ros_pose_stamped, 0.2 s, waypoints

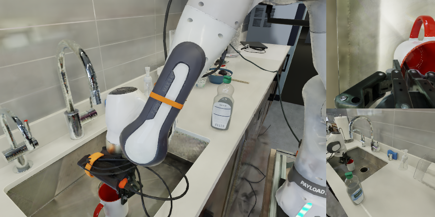R 473 260 -51, 0 13 -99, 100 -6 -1, 7. Camera 172 549 477, 43 -77 -48, -87 -49 0
pose: {position: {x: 0.4728, y: 0.2596, z: -0.0514}, orientation: {x: -0.725, y: -0.685, z: -0.046, w: 0.047}}
gripper: {position: 0.0067}

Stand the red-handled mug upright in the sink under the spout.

pose: {position: {x: 0.4928, y: 0.2661, z: -0.0659}, orientation: {x: -0.735, y: -0.675, z: -0.050, w: 0.051}}
gripper: {position: 0.0004}
